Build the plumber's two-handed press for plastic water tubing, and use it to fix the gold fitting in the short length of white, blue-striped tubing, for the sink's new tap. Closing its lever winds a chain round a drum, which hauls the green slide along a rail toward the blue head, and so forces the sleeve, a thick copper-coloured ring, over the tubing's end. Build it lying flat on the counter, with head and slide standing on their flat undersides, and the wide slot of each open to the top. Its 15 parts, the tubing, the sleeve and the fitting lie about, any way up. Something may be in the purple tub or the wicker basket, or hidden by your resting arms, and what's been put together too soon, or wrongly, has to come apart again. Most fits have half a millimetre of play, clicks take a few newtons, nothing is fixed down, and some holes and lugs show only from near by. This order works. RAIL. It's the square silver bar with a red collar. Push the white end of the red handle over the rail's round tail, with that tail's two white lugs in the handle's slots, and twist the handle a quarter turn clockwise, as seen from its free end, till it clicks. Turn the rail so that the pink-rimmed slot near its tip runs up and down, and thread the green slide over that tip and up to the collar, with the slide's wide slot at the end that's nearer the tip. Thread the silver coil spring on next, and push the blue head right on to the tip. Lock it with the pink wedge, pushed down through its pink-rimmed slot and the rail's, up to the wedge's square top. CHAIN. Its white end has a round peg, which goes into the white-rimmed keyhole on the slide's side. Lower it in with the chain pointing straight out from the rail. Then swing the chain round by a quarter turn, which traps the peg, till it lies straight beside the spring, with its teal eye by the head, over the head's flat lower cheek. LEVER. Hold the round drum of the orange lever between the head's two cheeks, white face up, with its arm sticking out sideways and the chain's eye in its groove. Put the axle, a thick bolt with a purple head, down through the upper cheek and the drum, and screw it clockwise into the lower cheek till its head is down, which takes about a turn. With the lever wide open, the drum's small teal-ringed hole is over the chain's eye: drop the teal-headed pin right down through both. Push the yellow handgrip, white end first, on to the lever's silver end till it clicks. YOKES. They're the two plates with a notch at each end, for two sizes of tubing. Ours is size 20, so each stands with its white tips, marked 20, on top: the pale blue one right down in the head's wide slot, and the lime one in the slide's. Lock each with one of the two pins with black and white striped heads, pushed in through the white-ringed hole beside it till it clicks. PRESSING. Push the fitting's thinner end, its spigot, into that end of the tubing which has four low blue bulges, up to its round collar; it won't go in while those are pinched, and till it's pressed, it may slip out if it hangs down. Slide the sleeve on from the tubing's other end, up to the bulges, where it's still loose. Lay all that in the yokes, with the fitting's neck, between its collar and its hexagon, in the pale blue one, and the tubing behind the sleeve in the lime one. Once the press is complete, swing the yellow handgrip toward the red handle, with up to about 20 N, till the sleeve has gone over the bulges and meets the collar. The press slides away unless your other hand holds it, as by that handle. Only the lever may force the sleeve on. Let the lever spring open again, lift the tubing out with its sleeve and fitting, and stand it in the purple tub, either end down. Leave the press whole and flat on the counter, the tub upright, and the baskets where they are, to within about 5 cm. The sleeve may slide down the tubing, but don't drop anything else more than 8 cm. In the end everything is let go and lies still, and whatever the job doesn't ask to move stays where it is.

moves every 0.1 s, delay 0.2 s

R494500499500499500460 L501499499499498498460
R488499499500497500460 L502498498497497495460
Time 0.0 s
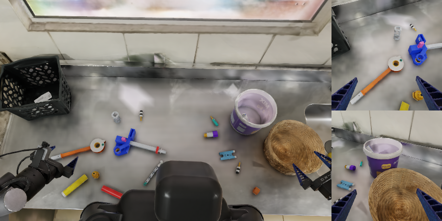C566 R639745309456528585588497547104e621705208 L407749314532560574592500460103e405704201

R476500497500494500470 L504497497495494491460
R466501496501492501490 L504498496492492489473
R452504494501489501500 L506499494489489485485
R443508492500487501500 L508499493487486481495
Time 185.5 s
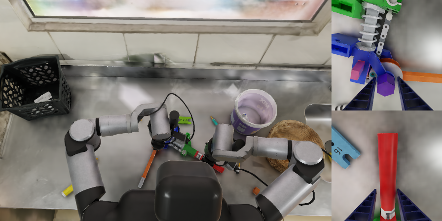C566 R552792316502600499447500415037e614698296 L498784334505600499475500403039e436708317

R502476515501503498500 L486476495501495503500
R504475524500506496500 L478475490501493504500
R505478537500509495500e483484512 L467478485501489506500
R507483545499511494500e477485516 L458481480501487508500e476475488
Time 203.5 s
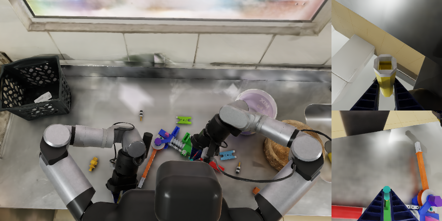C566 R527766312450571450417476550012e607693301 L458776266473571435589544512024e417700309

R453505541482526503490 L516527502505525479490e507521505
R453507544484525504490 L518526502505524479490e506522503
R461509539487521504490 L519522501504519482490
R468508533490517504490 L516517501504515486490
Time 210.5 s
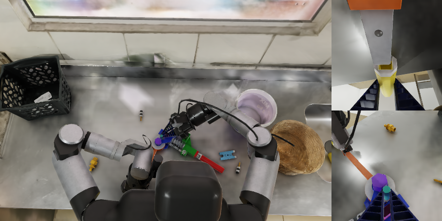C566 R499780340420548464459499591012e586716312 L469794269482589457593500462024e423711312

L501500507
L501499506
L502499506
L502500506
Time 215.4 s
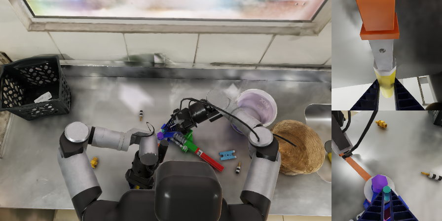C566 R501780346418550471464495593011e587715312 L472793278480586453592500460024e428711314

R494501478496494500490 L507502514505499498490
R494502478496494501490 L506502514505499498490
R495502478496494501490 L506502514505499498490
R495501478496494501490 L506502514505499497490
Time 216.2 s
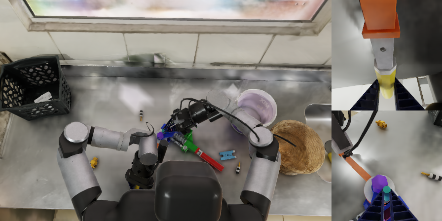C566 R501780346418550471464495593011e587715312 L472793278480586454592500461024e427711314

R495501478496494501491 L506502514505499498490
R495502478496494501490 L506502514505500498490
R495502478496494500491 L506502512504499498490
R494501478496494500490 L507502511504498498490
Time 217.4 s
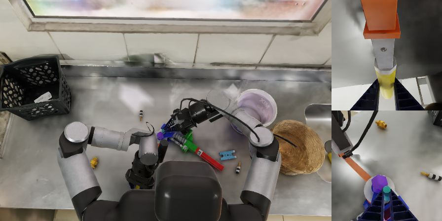C566 R501780346418550471464495593011e587715312 L473793278480586454592501462024e427711314

R495502478496494501491 L506502511504499498490
R495502478496494500491 L506502511504499498490
R495502478496494500491 L506502511504499498490
R495502478496494500491 L506501511504499498490
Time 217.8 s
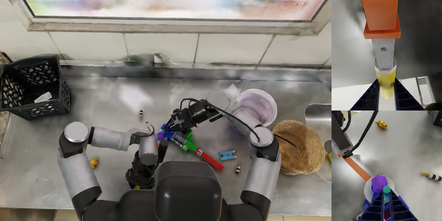C566 R501780346418550471464494593011e587715312 L473793278480586454592501462024e427711314

R495502478496494500491 L506501511504499498490
R495502478496494500491 L505502509504499498490
R495502478496494500491 L504502507504499498490
R495502478496494501491 L502501502503499498490
R495502479496495501491 L500501498503500498490
R496502480496495500491 L498502495503500498490
R498502487497497499490 L495501488
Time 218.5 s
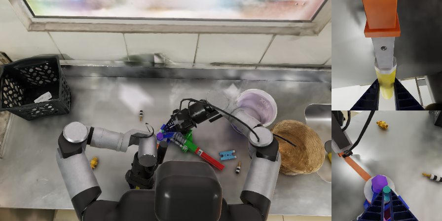C566 R500779343418548468462496592011e587715312 L473793278482588457593500462024e426710314

R499502489498497500490 L494500485501499500490
R500502492 L493500484501500500490
R500502494 L492500484501500499490
R500502496 L493500485502500499490
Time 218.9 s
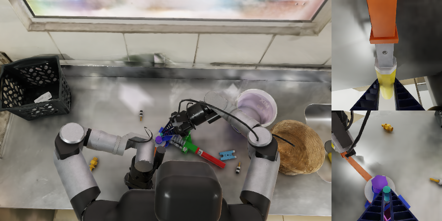C566 R499780341419548466460497592011e586716312 L472793275484590460593500463024e424710313

R500502497 L494500488
R501502497 L496500490
R501501498 L497500494
R501501498 L497500495
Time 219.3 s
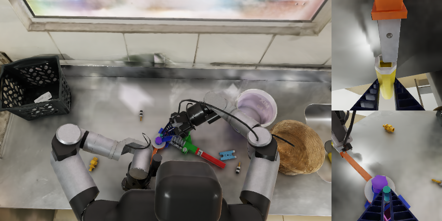C566 R499780341419547465459497591011e586716312 L470793272485591462593499462024e422709312

R501502498 L498500496
R501502498 L498500496
R501501498 L498500496
R501501498 L498500496
R501502498 L499500497
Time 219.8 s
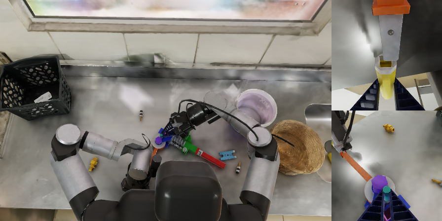C566 R499780341419547465459497591011e586716312 L470793271485591462593500462024e421709311

R501502498
R501501498
R501501498
R501502498
R501502498
R501501498
R501501498 L501499501501499499490
R501502498 L502499502
R501502498 L504499504
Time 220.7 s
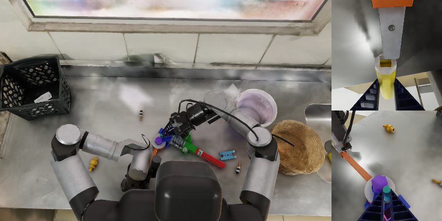C566 R499780341419547465459497591011e586716312 L470793270485591461593499463024e421709311

R501501498 L507499505500499498490
R501501498 L507499505
R501502498 L505499505
R501502498 L502500503
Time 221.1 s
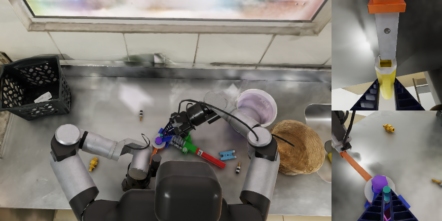C566 R499780341419547465459497591011e586716312 L471793271487591461593498464024e421709311

R501501498 L501500502
R501501498
R501502498
R501502498
R501501498
R501501498
R501502498
R501502498
R501501498
R501501498
R501502498
R501502498
R501501498 L500500501
R501501498 L501500501
R501502498 L501500503
R501502498 L501500504500499501490
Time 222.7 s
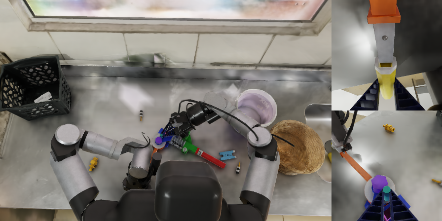C566 R499780341419547465459497591011e586716312 L472793272488591462593497464024e422709311

R501501498 L502499504
R501501498 L502499504
R501501498 L502500504500500501490
R501501498 L501500503
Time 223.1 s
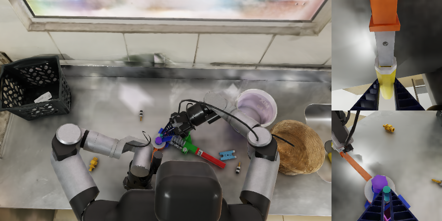C566 R499780341419547465459497591011e586716312 L473793273487591461594498465024e422709312

R501501498
hold
hold
hold
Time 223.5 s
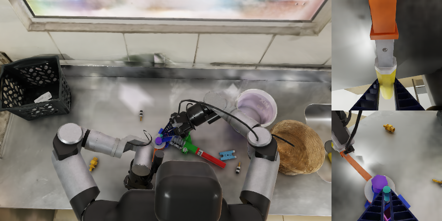C566 R499780340419547465459498591011e586716312 L473793274486591461594499465024e423709312

L501500502
L501500504
L502500507
L503500509
L504500510
L504500510
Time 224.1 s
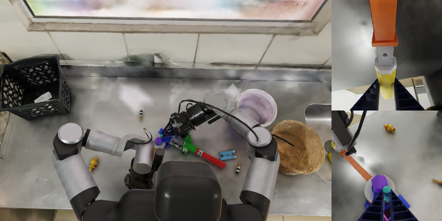C566 R499780340419547465459498591011e586716312 L474792276486591461594499465024e424709313

L504500510
L504500510
L503500509
L504501511
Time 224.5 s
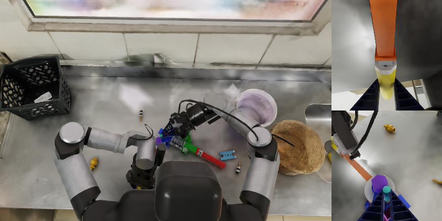C566 R499780340419547465459498591011e586716312 L475792279486591461594499465024e425709313

L504501512
L503500507
L502500505
L503500506
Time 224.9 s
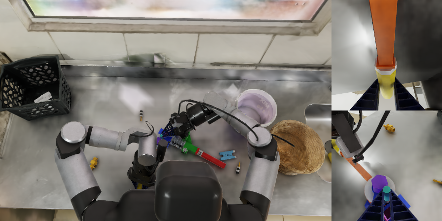C566 R499780340419547465459498591011e586716312 L476792282486591461594499465024e426709314

L502500506
L502501506
L502501505
L502501505
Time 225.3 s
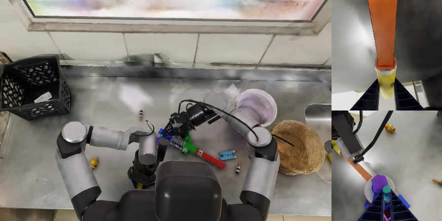C566 R499780340419547465459498591011e586716312 L476792282485590460593499464024e426709314

L503501506
L503501506
L502501506
L502501505
L502501505
L502501505
L502501505
L502501505
L502501505
R500501499500500499514 L501500503502499499514
R500501499500500499514 L500500501502499499514
R501500500500500500511 L501500501501500500512
R499496504
R500493504 L501496500
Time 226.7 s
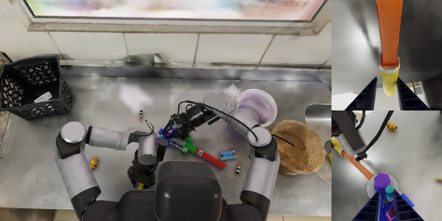C566 R500781339420548464458499591024e586716312 L476792283486591461594499465036e426708314

R502491505 L500492501
R506486505501500500500 L501486506501500499500
R509482505502499500500 L501480510502501499500
R515481502506494499500 L501476521504505498500
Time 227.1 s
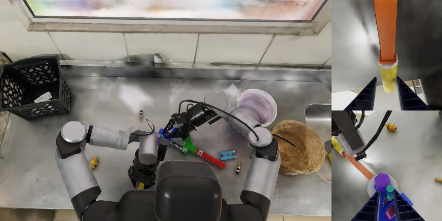C566 R501779340420548464458499591024e587714312 L477789284486591461593499465036e427706314

R519482499510491499500 L502473531506508497500
R523488495514486498500 L504476546509510496500
R526494491517482497500 L505479556511514495500
R529499488519478497500 L510485564513516493500
